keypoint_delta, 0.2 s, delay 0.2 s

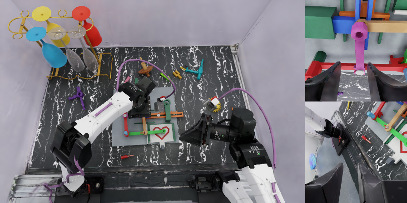R 123 605 107, -93 27 24, 36 77 53, 24. L -78 757 247, 9 99 7, 8 7 -99, 42. Camera 839, 1 93 37, 100 -1 0

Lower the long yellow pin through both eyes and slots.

R500500500501503502498496497 L496489493504499493503500502
